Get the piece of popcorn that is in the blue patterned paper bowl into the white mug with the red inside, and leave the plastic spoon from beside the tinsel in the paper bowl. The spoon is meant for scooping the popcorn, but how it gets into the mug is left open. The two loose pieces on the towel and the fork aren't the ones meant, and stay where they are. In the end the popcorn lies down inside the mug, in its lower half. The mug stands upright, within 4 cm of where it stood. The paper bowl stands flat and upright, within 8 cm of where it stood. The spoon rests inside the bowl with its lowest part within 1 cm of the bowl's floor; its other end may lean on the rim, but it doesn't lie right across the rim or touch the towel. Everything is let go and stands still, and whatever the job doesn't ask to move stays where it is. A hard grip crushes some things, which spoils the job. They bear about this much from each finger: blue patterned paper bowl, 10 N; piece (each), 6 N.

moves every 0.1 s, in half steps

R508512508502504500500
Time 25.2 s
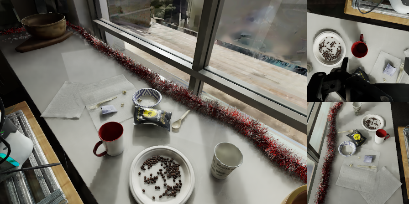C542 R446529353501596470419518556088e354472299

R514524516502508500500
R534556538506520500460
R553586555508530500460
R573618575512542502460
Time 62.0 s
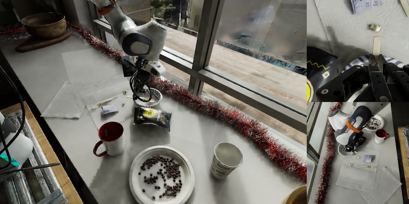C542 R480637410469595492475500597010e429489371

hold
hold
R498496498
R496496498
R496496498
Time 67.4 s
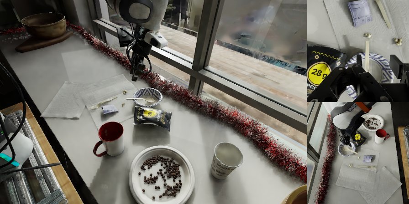C542 R480606410469595492475500597050e418475359

hold
hold
hold
hold
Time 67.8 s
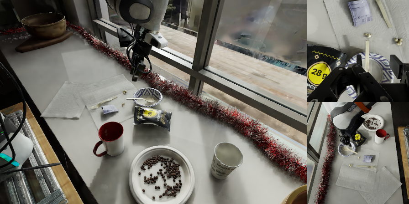C542 R480607410469595492475501597050e418475360

done
